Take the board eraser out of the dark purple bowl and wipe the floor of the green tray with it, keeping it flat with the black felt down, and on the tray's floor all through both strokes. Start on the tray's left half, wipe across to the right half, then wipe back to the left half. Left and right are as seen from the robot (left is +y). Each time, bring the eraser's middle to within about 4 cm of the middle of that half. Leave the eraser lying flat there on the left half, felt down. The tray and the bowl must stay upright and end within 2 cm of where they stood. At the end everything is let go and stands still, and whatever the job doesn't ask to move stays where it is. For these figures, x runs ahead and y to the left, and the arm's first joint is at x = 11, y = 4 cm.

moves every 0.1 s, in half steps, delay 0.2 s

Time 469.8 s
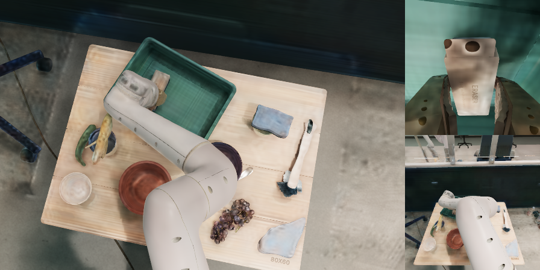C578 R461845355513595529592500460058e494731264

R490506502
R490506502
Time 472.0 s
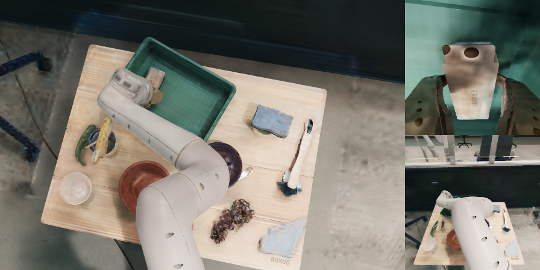C578 R456846357513595528592500460077e490734266

hold
R499480496
R496464491
R495434485
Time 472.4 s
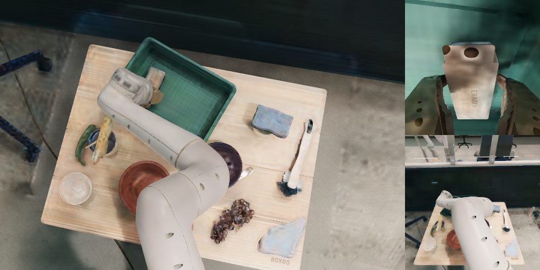C578 R456846357513595528592500460077e490733265

R491414477
R489400476
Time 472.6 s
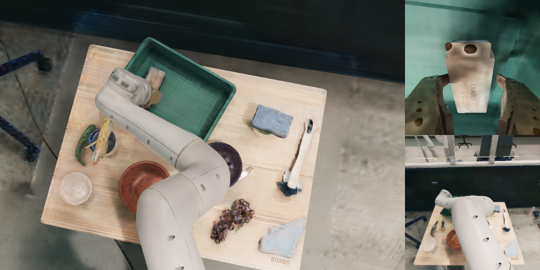C578 R455842355513595528592499460077e490730264

R489398474
R492412479
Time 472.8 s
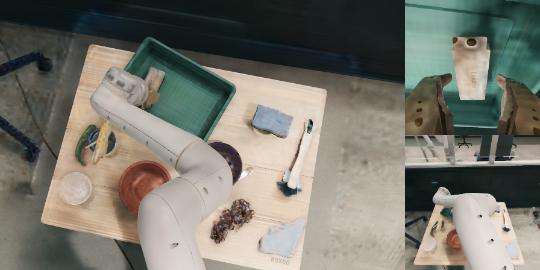C578 R454833352513595528592499460077e492724262

R495428483
R498462490
